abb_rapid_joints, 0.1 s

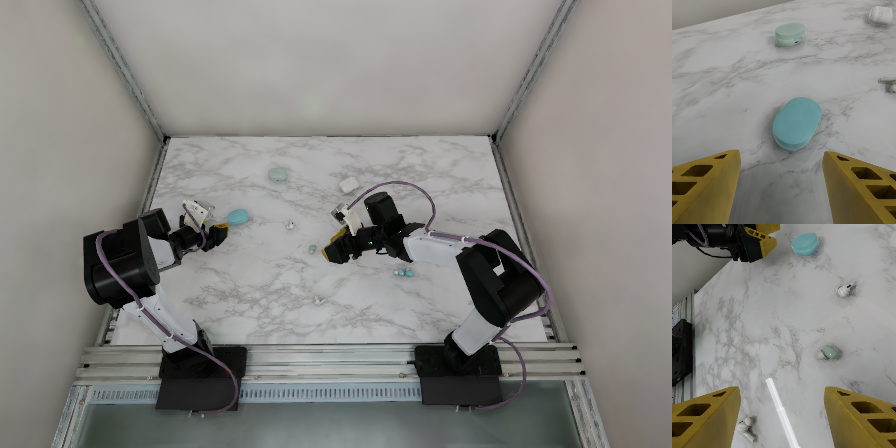R joints 34 94 45 4 -40 1, 268 4 106, 11 84 -53, 79 -40 -47, 57. L joints 24 102 32 27 49 35, 378 320 53, 74 -51 -44, -57 -82 -1, 56. Camera -167 -6 951, 51 -1 -86, -1 -100 1
T_ROB_R: MoveAbsJ [34.4,93.7,45.4,4.1,-40.3,1.0], vmax, fine, tool0;
T_ROB_R: g_MoveTo 57.2;
T_ROB_L: MoveAbsJ [23.6,102.2,32.4,27.4,48.7,35.5], vmax, fine, tool0;
T_ROB_L: g_MoveTo 55.7;

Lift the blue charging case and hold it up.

T_ROB_R: MoveAbsJ [35.2,95.6,48.8,1.5,-44.4,-0.7], vmax, fine, tool0;
T_ROB_R: g_MoveTo 56.6;
T_ROB_L: MoveAbsJ [24.2,103.9,34.8,24.1,52.6,38.9], vmax, fine, tool0;
T_ROB_L: g_MoveTo 55.5;
